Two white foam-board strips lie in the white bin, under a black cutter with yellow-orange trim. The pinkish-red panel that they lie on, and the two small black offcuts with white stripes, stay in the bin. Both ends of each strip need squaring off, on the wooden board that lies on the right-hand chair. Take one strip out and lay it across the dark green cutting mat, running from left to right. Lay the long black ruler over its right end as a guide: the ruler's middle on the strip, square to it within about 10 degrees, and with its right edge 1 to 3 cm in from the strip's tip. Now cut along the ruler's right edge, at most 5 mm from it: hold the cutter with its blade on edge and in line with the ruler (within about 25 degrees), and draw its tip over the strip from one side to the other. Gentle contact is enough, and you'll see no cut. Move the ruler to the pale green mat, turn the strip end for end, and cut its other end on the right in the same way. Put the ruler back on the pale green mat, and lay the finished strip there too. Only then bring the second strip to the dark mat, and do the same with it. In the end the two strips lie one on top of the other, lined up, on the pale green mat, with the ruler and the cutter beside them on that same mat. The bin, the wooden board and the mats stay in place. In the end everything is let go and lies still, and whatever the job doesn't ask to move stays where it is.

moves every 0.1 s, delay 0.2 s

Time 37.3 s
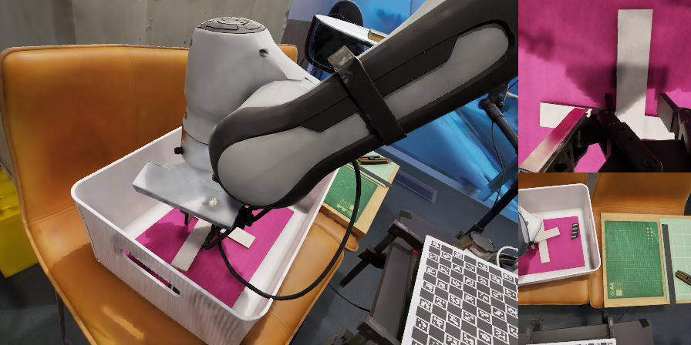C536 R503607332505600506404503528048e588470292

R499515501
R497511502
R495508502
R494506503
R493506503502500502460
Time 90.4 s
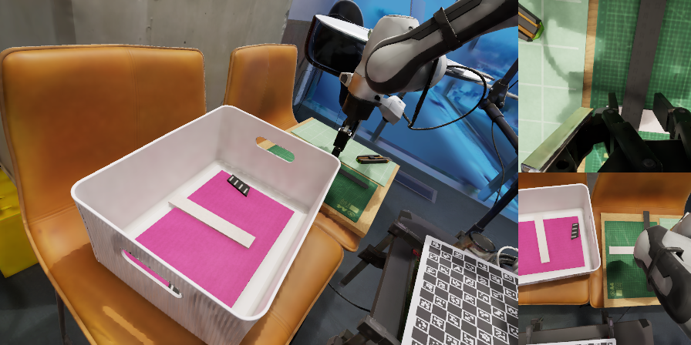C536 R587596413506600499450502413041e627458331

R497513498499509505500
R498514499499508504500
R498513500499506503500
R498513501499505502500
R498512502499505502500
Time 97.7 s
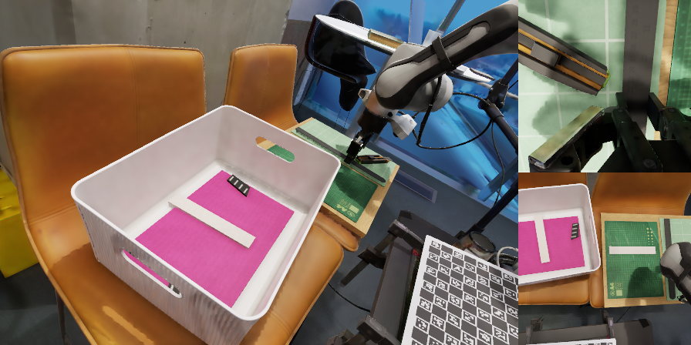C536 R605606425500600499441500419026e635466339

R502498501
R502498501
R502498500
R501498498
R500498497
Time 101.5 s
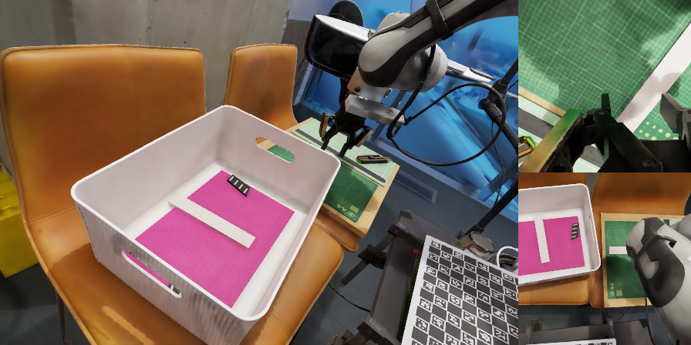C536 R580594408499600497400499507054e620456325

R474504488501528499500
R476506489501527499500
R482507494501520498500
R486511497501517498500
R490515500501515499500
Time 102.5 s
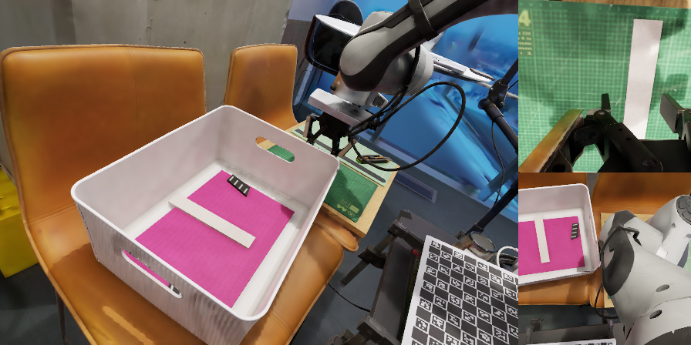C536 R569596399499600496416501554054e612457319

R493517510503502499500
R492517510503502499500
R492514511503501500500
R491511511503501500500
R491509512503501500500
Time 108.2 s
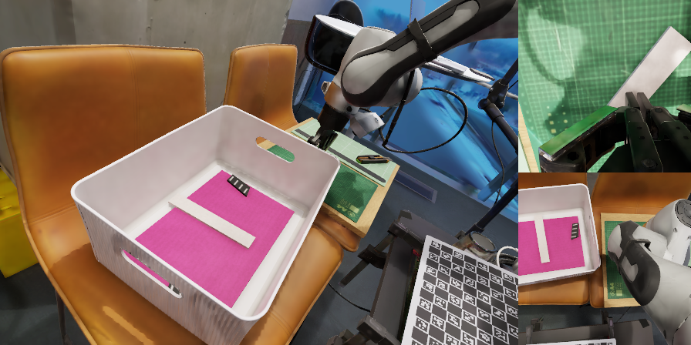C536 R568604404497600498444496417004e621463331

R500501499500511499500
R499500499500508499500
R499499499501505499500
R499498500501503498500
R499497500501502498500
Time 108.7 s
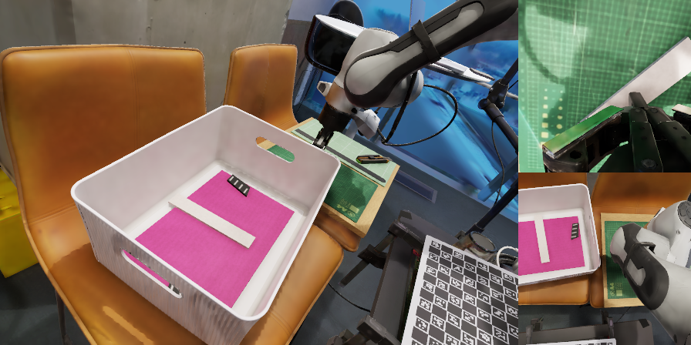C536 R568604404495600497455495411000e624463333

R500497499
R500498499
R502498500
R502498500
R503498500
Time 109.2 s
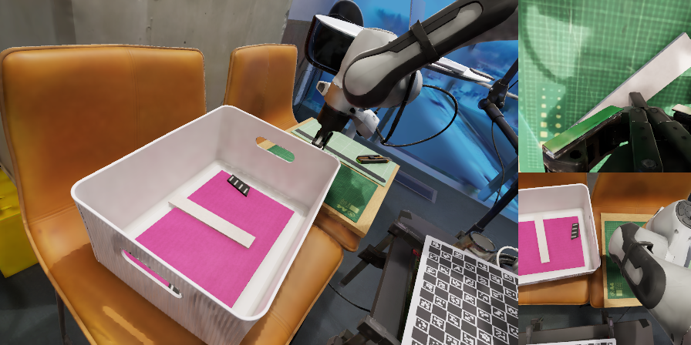C536 R567604404496600498453496412000e623464333

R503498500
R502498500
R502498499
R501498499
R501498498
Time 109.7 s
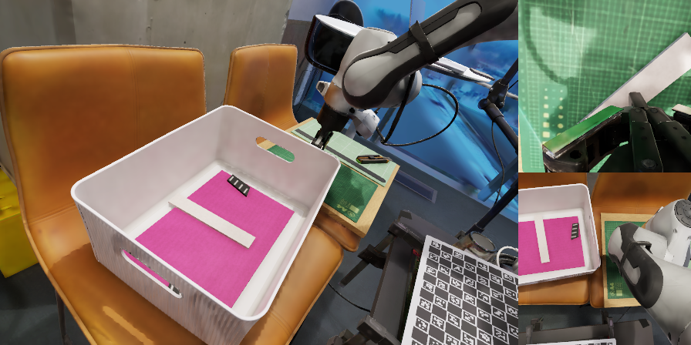C536 R567604405497600498453497412000e623463332

R501492499499503500540
R501486498499505500540
R502485498499512499540
R503487498499519499540
R503491497499523499533
R503495495498525499524
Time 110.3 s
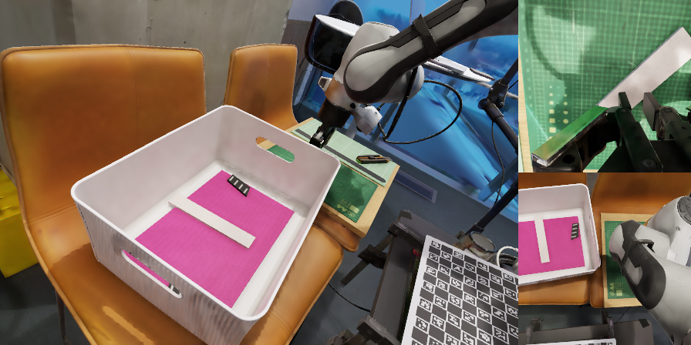C536 R567601406497600499447497415025e623462331

R503498494498526499515
R503499494498526499506
R503499494498527499500
R503499494498527499500
R502499495498527499500
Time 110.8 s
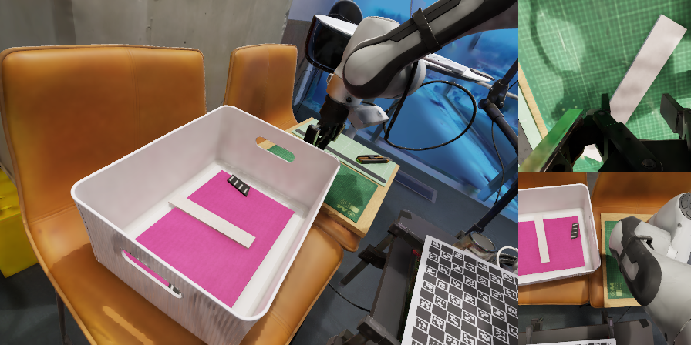C536 R568599407498600500424498435054e620461329

R502499495498527499500
R502501496498526500500
R502502496498525500500
R501505496498519500500
R501509496498512500500
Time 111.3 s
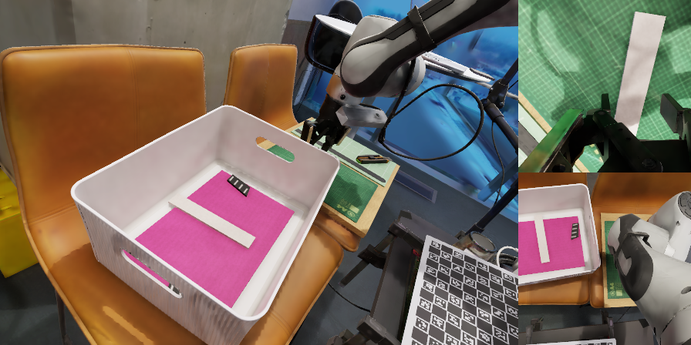C536 R568599406500600500407500464054e618461327

R500511496498507500500
R500511496498505500500
R500510497499503500500
R500509497
R499508498
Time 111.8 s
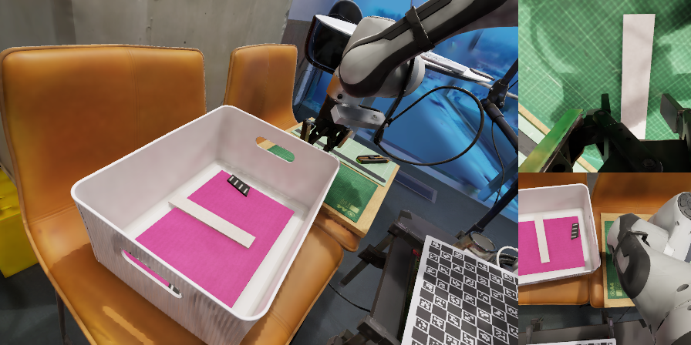C536 R569599406500600499403500476054e617461326

R499508498
R499507499
R499505500
R499502501
R498500503
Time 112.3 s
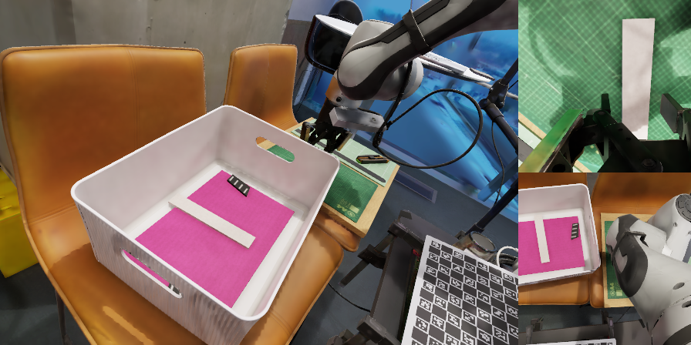C536 R569601405500600498403500478054e616462326

R498499503
R499500503
hold
hold
hold
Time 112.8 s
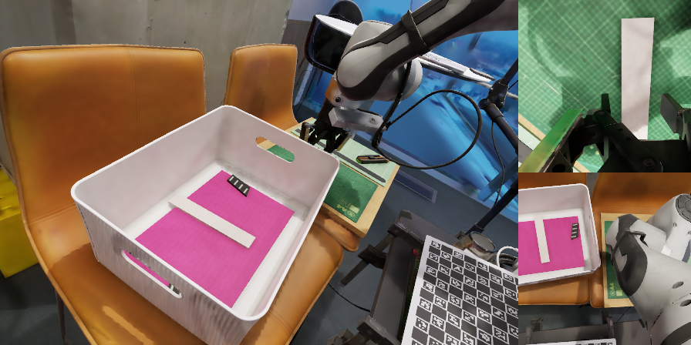C536 R569601405500600498402500478054e616462326

hold
hold
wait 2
R499504499500498501500
R497508499500497501500
R497508498
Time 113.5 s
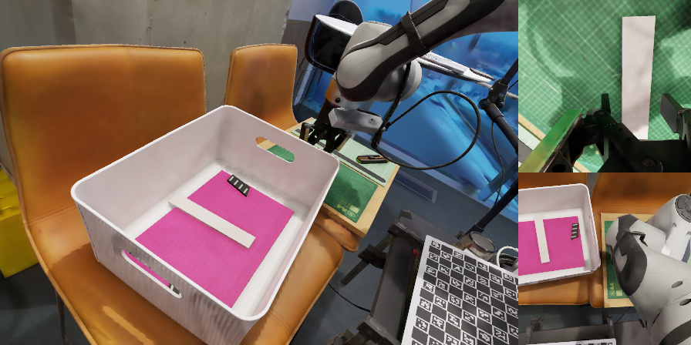C536 R569602406500600499403500477054e616463327

R497510498
R496510498499498501500
R496509498
R496509499
R496510499
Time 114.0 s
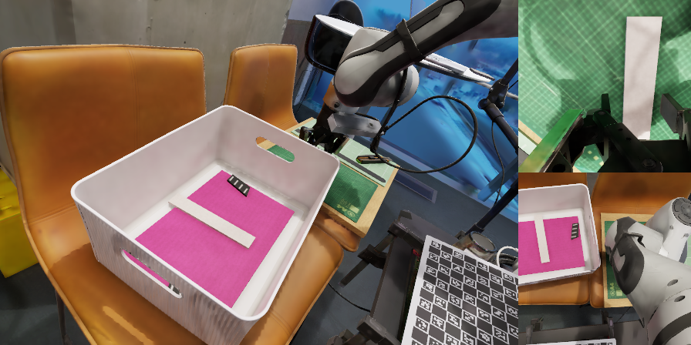C536 R569605405500600499403500475054e615464327

R496508499
R496505499
R497503499
R497502499
R497502499
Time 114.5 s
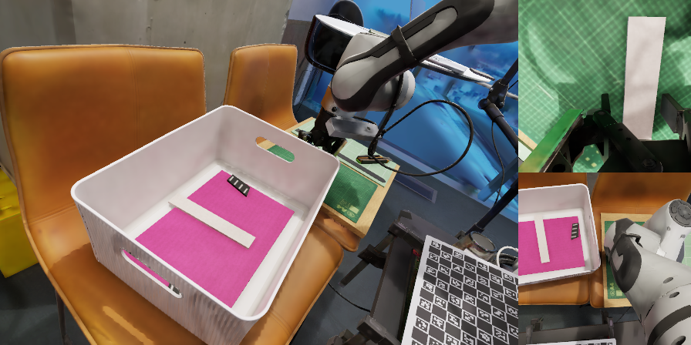C536 R569607405500600499404500474054e615466328

R497502499
R497502499
R497502499
R497502499
R497502499
R497502499
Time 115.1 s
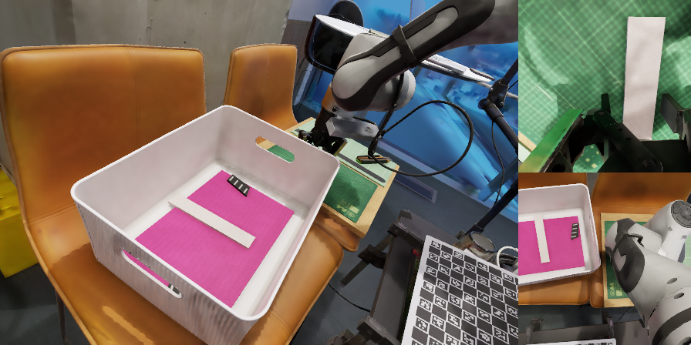C536 R569607405499600498403499474054e615466329

R497502499
R498502499
R498502499
R498502499
R498502499
R498502499
R498502499
R498502500
R498502500
R498501500
R498501500500500500460
R498501500500500500460
R498502499500500500460
R498503498500500500460
R498502496500500500467
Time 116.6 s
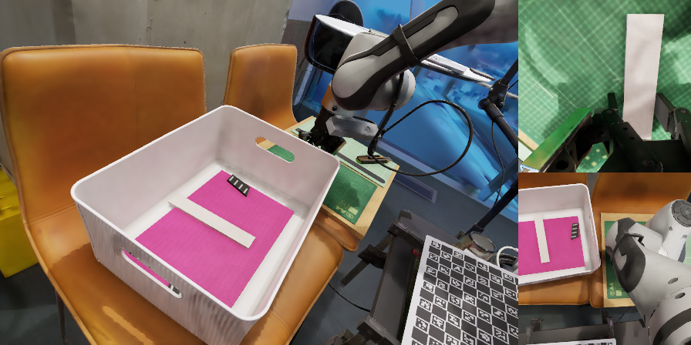C536 R569607406499600498403499474037e615466329

R498502495500499500470
R498502495500499500470
R498502495500499500470
R498502495
R498502495
R498502495
R498502495
R498502495
R498502495
R498502495
R498502495
R498502495
R498502495
R498502495
R498502495
R498502495
R498502495
R498502495
R498502495
R498502495
R499495495
R499488495
R500479496
R501471496
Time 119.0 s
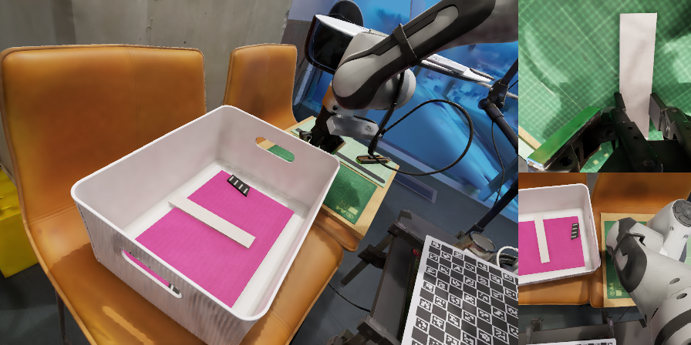C536 R569606406499600498403499474030e616466329

R506467498500494500490
R512465499500488499490
R516471496500466498490
R518477493499447498490
R519483490499432497490
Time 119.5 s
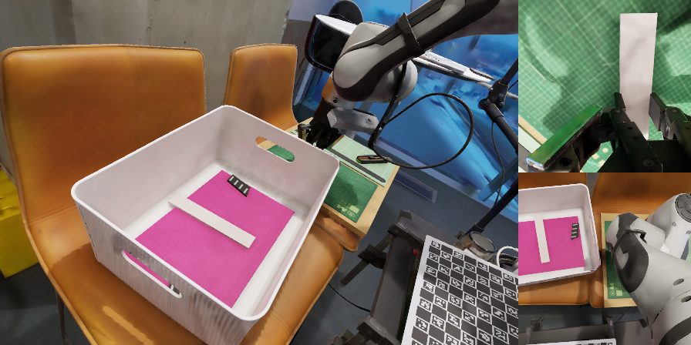C536 R565601408496600500406497466030e617464328

R520485490499426497490
R520486491500423497490
R519486491500422497490
R518487491501421497490
R518487491501421497490
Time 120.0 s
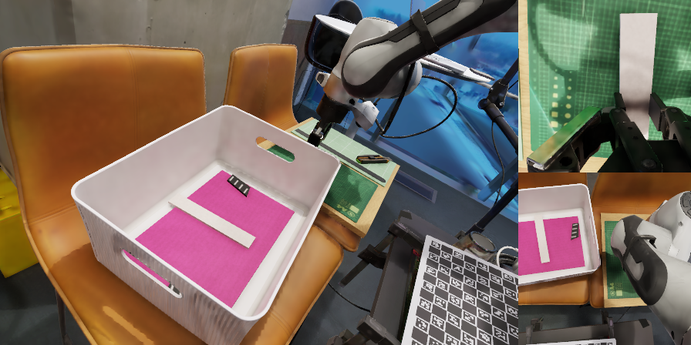C536 R565600408495600499463498407030e623463332

R518489491501420497490
R518490491501420497490
R519499493501439496490
R520507494501458496490
R520513495501473496490
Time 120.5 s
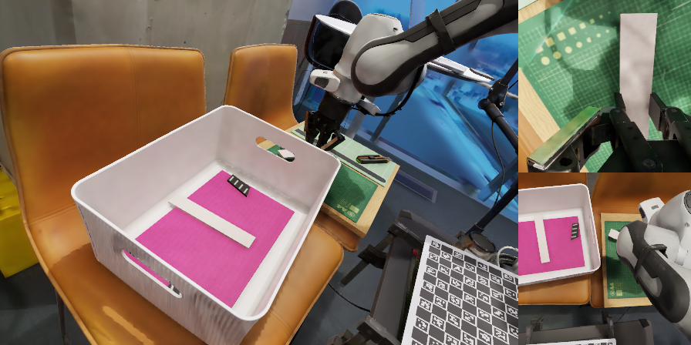C536 R565598408495600499557502418030e631463336

R518513494501483496490
R515511496501489496490
R513508498501492497490
R513506499501493497490
R512505501502495497490
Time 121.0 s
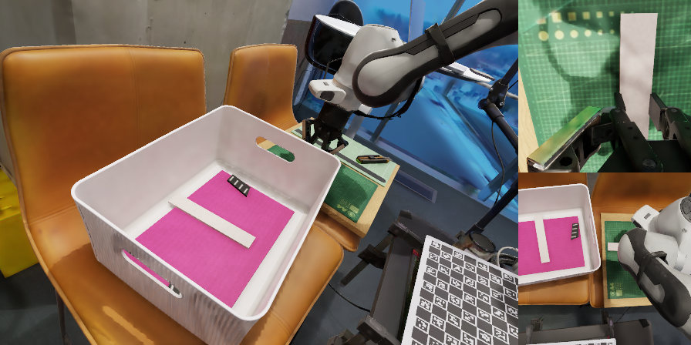C536 R568603406496600498579501438030e633465338

R511505502502496497490
R511504502502497497490
R511501502501498497490
R511499503501498497490
R511499503501498497490
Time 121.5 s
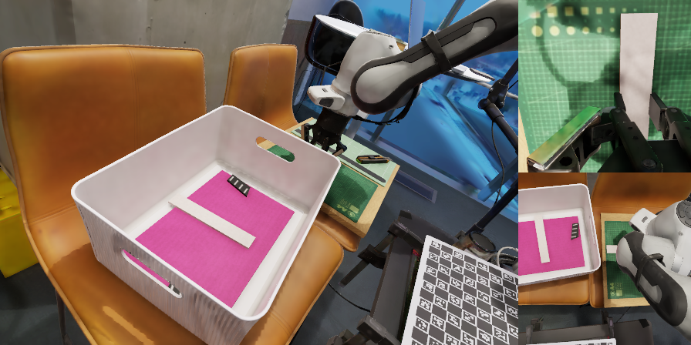C536 R568606406496600497581501441030e633467339

R511498503501498497490
R511498502501498497490
R511498502501498497490
R509498501
R507498499
R505497498
R504497498
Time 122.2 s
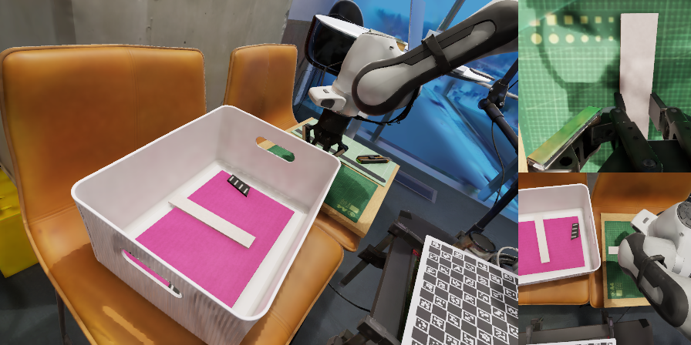C536 R570606407497600498582501443030e633467339

R504497498
R503497497
R502497497
R500498497
R499498497
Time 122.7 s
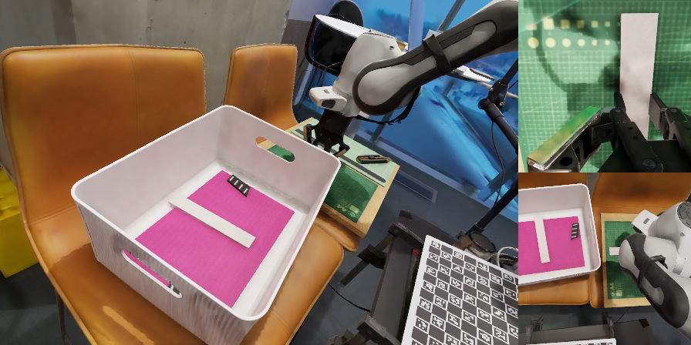C536 R571606407499600498582500443030e633467339

R499499497
R500499498
hold
hold
hold
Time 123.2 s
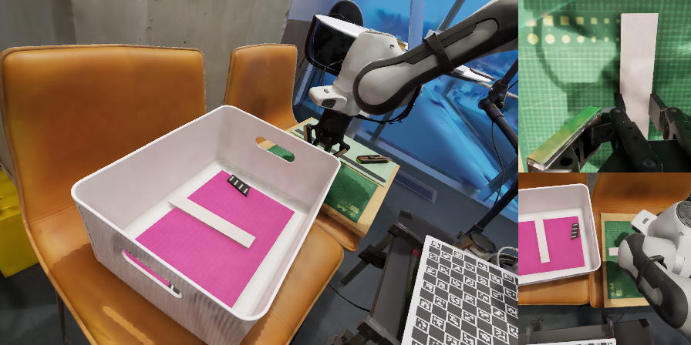C536 R571605406499600498582500443030e633466339

hold
hold
R499501500500501501514
R499501500500501501512
R499501500500501501512
R499500500500501501506
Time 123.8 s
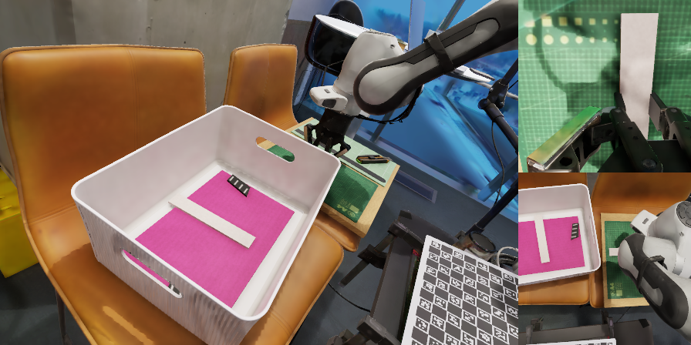C536 R571605406500600498582500443032e633466339

hold
hold
hold
hold
hold
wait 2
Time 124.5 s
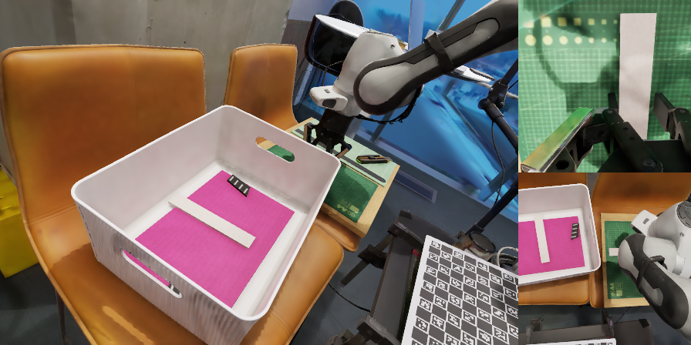C536 R571605406499600498582500443042e633466339

R500491501500504500500
R501481502500508500500
R504475504500515500500
R508472505500520499500
R514476507499524498500
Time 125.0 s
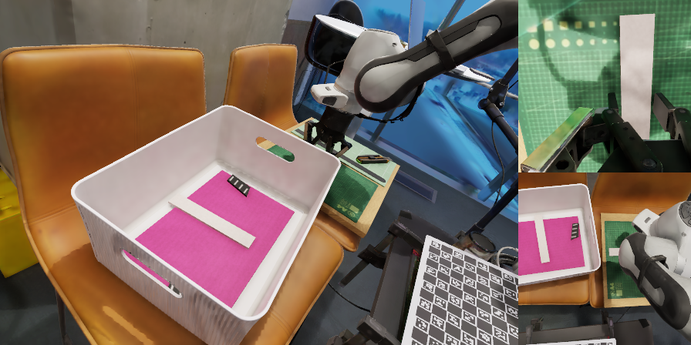C536 R571603407498600499579501438042e633465338

R518482508498525497500
R520488509498526497500
R520492510498526497500
R520495511498526497500
R520496511498526497500
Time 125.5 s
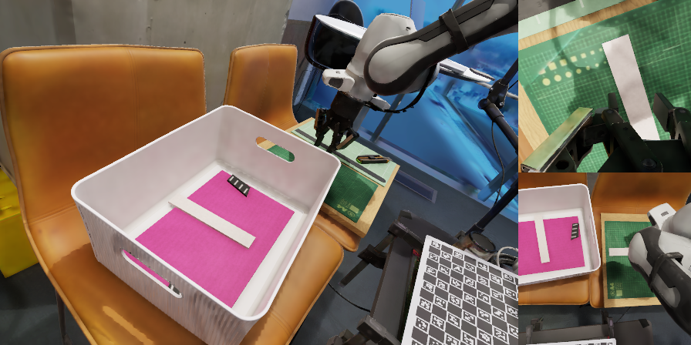C536 R575596412497600500556502417042e635460336

R519497513498526497500
R518497514498526497500
R517497516498525497500
R517498518498525497500
R516498519497525497500
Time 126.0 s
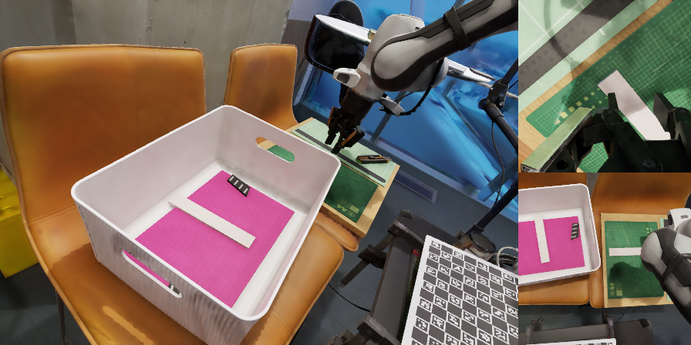C536 R583595417497600500525501403042e636459336

R516500519497526497500
R515501519498526498500
R514504520498526498500
R513506520498525498500
R512508520497525498500
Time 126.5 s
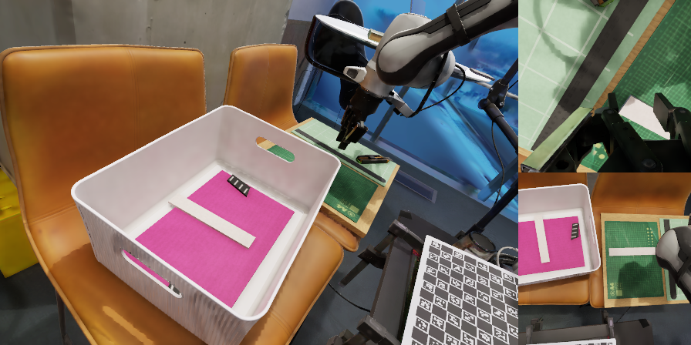C536 R591593423497600500491500400042e636460336

R511511520497525498500
R510513519497525498500
R504512515498518497500
R500516511498514497500
R497517509498512498500
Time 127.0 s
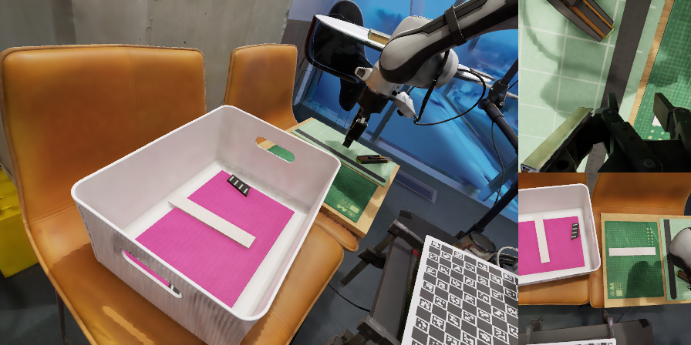C536 R598594428497600500459499409042e637461337

R496518507498511498500
R497518508498510498500
R497518508498506498500
R496517508499503498500
R495517507
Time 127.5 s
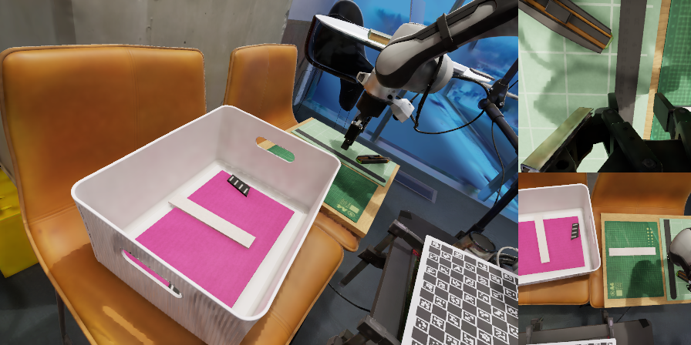C536 R599598430498600499444498417042e635464339

R495515506
R494513506
R494510507
R494508508
R494507508
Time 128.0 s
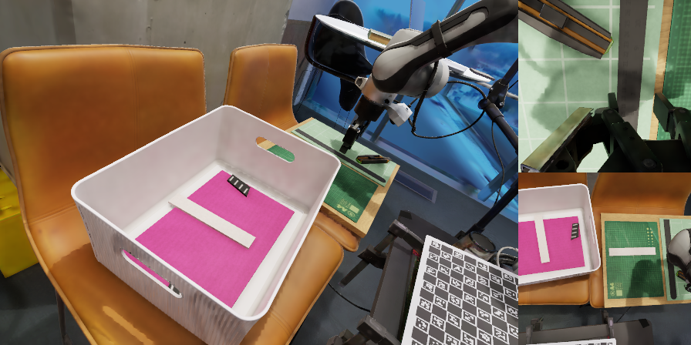C536 R600601429498600498442497418042e635467340

R494507507
R495507506
R496505504
R499502502
hold
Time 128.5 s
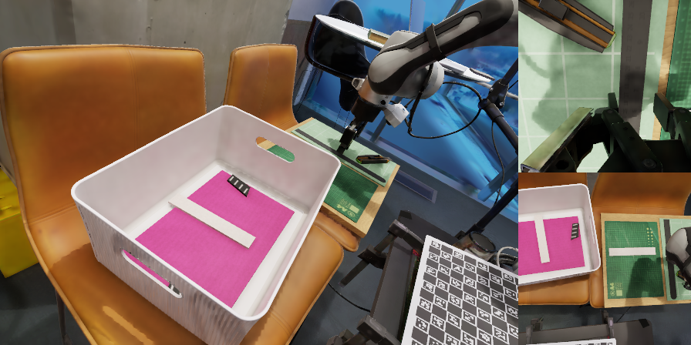C536 R598603431499600499443499418042e634469340

R502497500
R501497499
R501498498
R501499498
R501499498
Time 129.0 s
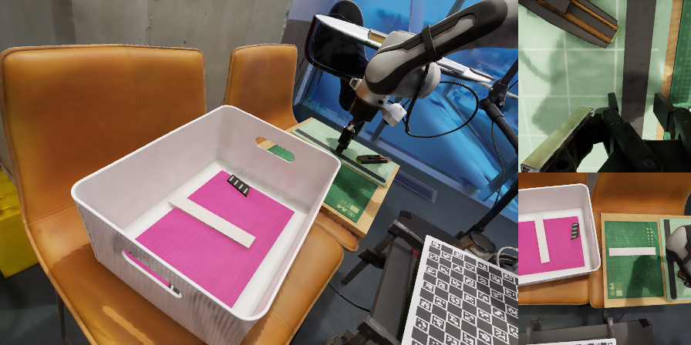C536 R598603432499600499443499418042e633471341

R500499498
R500499498
R500499498
R500503497499501500500
R500507497
R499511497
R499515498
R499516499
R498516501
R497512503
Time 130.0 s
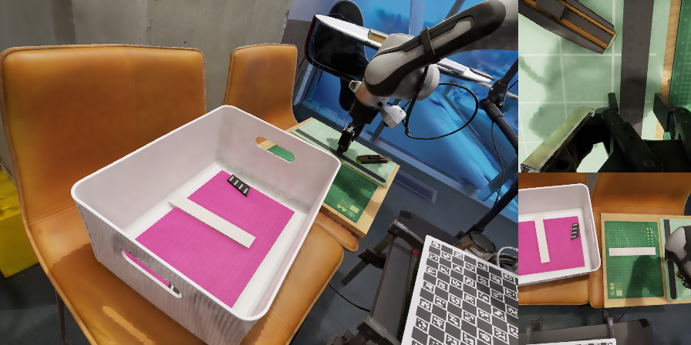C536 R599605430500600497442498418042e633471341

R496508505
R496506506
R496506506
R496506506502501501460
R496506506502501501460
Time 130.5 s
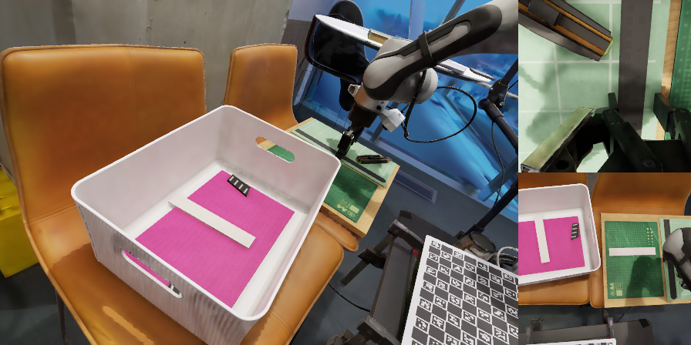C536 R599607429500600496442497418042e633472341

R496506505502500501461
R494507501501500501471
R494507500501500501474
R494507500501500501474
R494507500501500501474
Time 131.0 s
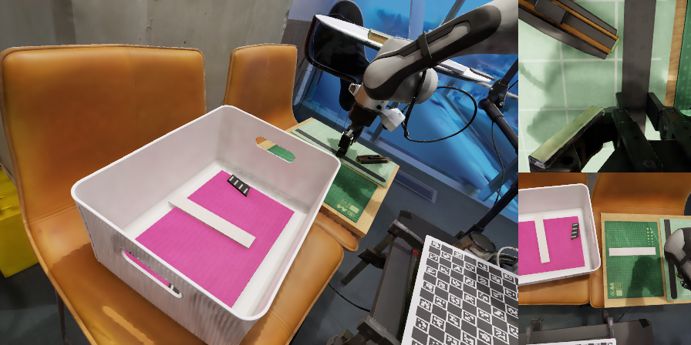C536 R599607431500600497442498419026e633472341

R494507500
R494507500
R494507500
R494507500
R493496499
R492485498
R479475488501499501490
R468465478
R463467469
R465472462500498500490
R472479461
R486485469
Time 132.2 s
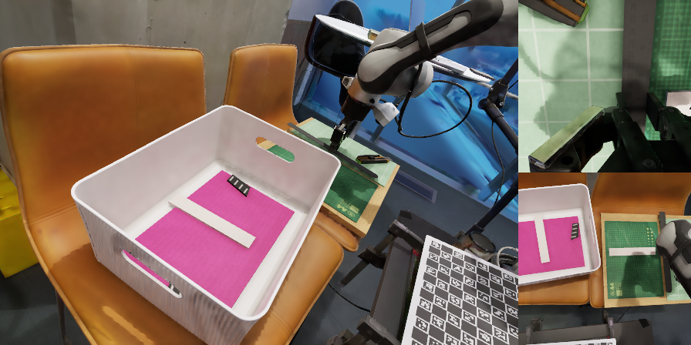C536 R589602428498600499442498418026e630470339

R493491474
R497494478
R498495480
R497495481
R500496485
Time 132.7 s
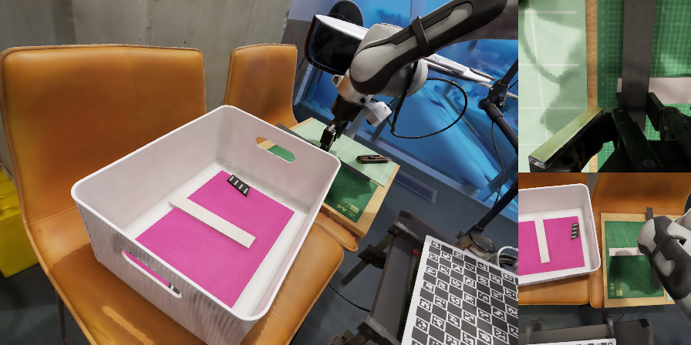C536 R580602420498600498443498418026e626467336

R502497488
R505498491
R506499493
R505501494
R505502495
